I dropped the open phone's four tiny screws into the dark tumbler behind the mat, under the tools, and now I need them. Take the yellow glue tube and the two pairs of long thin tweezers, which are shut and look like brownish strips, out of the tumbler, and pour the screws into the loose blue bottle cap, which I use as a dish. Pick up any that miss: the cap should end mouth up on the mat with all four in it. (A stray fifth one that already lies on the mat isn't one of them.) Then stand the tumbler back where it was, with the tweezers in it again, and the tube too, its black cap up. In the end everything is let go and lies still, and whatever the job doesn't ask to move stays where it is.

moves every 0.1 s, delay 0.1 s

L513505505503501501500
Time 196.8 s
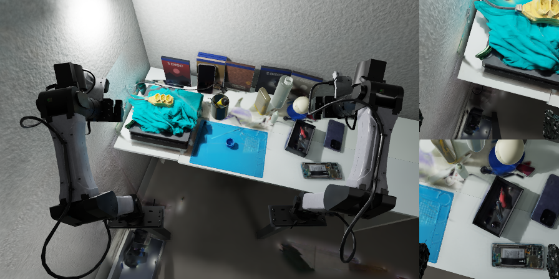C562 R593665365498589546600501501094 L414662362498588548600501501094

L526511510506503501500
L535513513509503501500
L535506516514502502500
L532501520518499502500
L531500522518498502500
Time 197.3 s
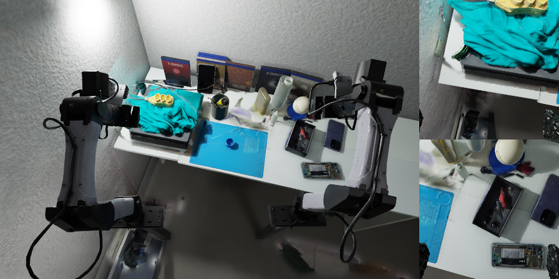C562 R593665365498589546600501501094 L429672363503586550600502491094

L531501524518498502500
L531500525518497502500
L530499525519497501500
L530498525519497500495
L531497525520497500495
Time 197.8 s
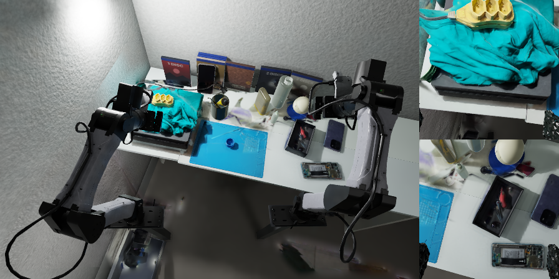C562 R593665365498589546600501501094 L444680368504580560599506484093

L531496525520498499500
L533496525520498499494
L533496527520498499494
L534497527519498499500
L535501528518498499494
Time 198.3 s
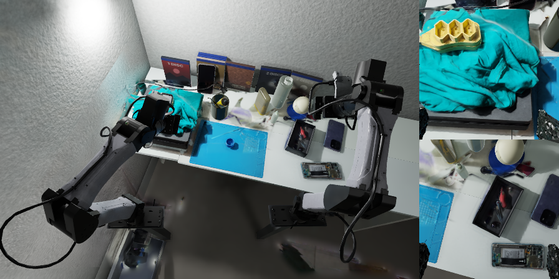C562 R593665365498589546600501501094 L458684373507571570597510480085

L536502527517498499494
L536501526517498498500
L537500526518499498493
L538500526518499497493
L538499525518499497500
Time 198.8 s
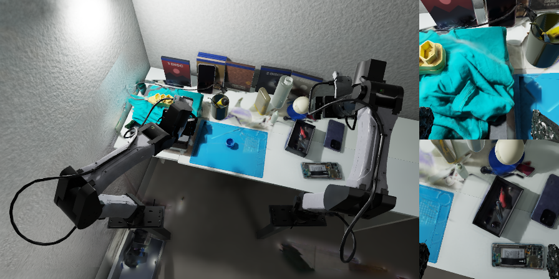C562 R593665365498589546600501501094 L473691379509562578596515476075

L539499524518500498493
L539499524518500498493
L538499523518501499500
L539499523517501499493
L538499521517501499493
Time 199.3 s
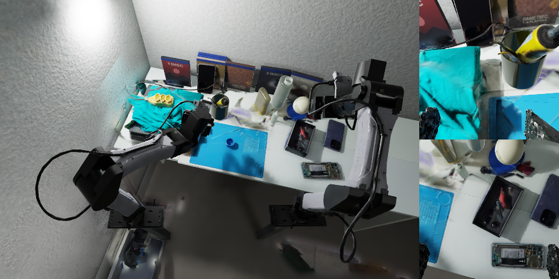C562 R593665365498589546600501501094 L490699385514550586595519474064

L537497520517501499500
L528490517515500498500
L524486516514500497494
L522482516513500496494
L523484515513500496500
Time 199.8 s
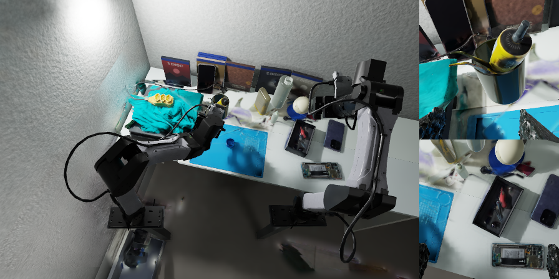C562 R593665365498589546600501501094 L500704389517542589593523472056

L522485513511500497500
L520483512511499497500
L517481512510499496500
L516481511510499496500
L515484510509499497500
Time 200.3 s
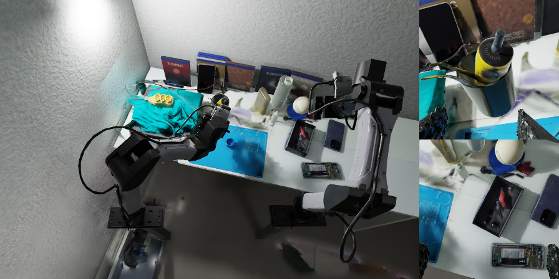C562 R593665365498589546600501501094 L506706391519537591592525471056

L515485510508499497500
L515486509508499497500
L512484508507499497500
L509484507507498497500
L507483507506498497500
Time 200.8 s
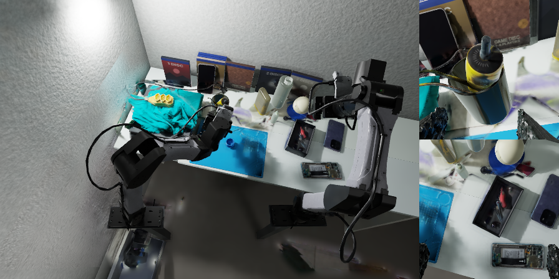C562 R593665365498589546600501501094 L508706392520535592592526471056

L507484507506498497500
L507485506505498497500
L507486506505498497500
L505488504504498497500
L503492503503499498500
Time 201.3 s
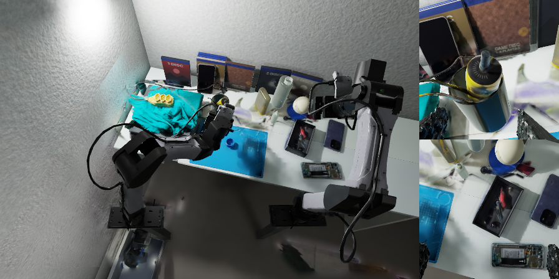C562 R593665365498589546600501501094 L510704393519531593593525472056

L500497501
hold
hold
hold
hold
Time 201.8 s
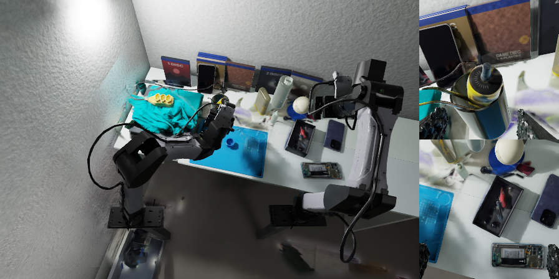C562 R593665365498589546600501501094 L510702394519529594593524474056

L503505512
L504508521
L505509527500500499500
L502507520
L501503519
L502501517500502497500
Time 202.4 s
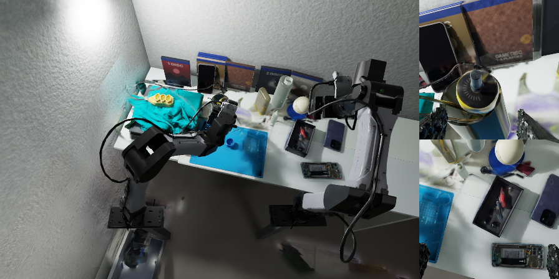C562 R593665365498589546600501501094 L512706400517529594594525475056

L504502517500503497500
L503504515499503498500
L502504513499502498500
L502503512499502498500
L502503512499502498500
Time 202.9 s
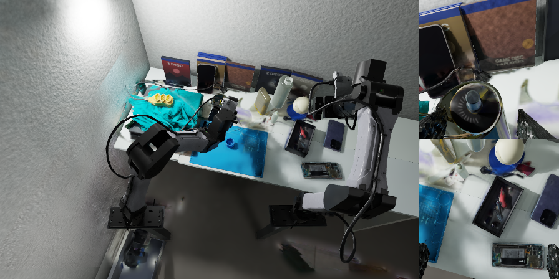C562 R593665365498589546600501501094 L514706404518528594594524476056

L501504512499502499500
L501504511499502499500
L500503508499503499500
L500502505499503499500
L499501504499503499500
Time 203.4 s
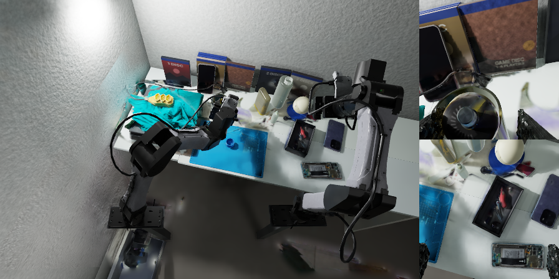C562 R593665365498589546600501501094 L514707407518528594594523476056

L499501504
L499501504
L499501503
hold
hold
